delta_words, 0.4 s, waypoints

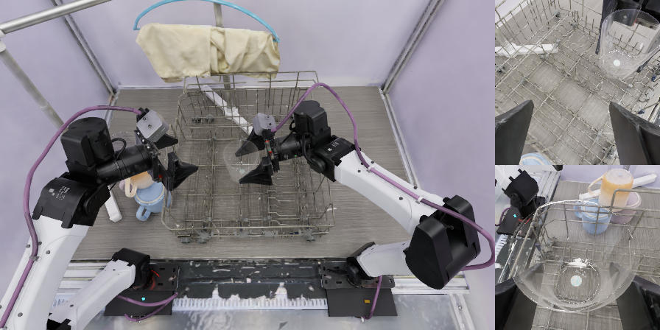R -22 590 336, -97 16 -16, -16 1 99, 75. L -157 530 335, 75 31 58, 61 2 -80, 87. Camera 856, -1 87 50, 100 1 0

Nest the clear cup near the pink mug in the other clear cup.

R right 0 close 40 L right 74 up 3 near 15 tipaway 5 cw 16 tipright 5 open 1
